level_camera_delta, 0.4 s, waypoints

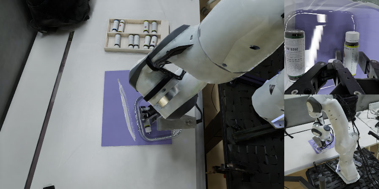R 20 818 315, -39 92 -7, -90 -40 -17, 31. Camera 842, 0 89 46, 100 0 0

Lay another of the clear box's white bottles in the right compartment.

R500500500500499500469
